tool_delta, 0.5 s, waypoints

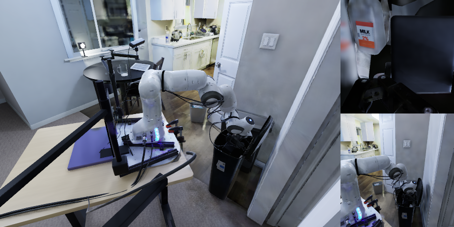R 506 953 1027, -11 94 31, -75 -29 60, 76. Camera 709, 0 53 85, 100 0 0

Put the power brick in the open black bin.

R507492525497501501459
